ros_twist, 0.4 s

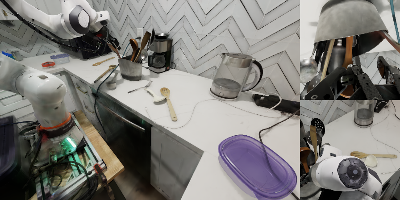R 450 163 236, 65 17 -74, -11 99 13, 31. Camera 42 -592 411, 55 60 -58, 73 -68 0

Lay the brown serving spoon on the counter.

twist: {linear: {x: 0.017, y: -0.032, z: 0.013}, angular: {x: 0.03, y: -0.09, z: -0.03}}
gripper: {position: 0.030}
